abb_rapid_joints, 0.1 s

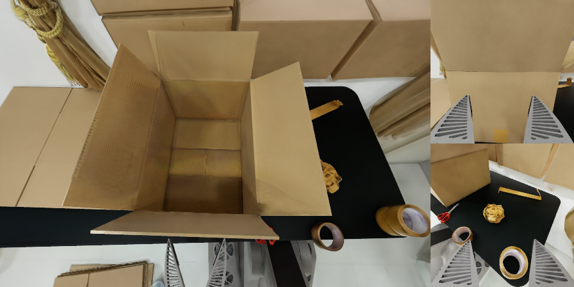R joints -130 -33 65 -147 28 -49 59, 305 -344 240, 54 41 -73, 62 -78 2, 119. L joints 147 -3 -9 -127 -9 -31 -11, 275 284 202, 99 1 -15, 1 -100 0, 120. Camera 321 238 698, 40 0 -91, 0 -100 0
T_ROB_R: MoveAbsJ [-130.4,-33.3,64.8,-146.7,27.9,-49.0,59.0], vmax, fine, tool0;
T_ROB_R: g_MoveTo 118.6;
T_ROB_L: MoveAbsJ [146.7,-2.8,-9.1,-126.8,-8.7,-31.3,-10.7], vmax, fine, tool0;
T_ROB_L: g_MoveTo 120.0;

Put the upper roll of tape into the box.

T_ROB_R: MoveAbsJ [-132.9,-36.5,63.1,-142.8,27.3,-48.7,56.7], vmax, fine, tool0;
T_ROB_R: g_MoveTo 119.8;
T_ROB_L: g_MoveTo 119.7;
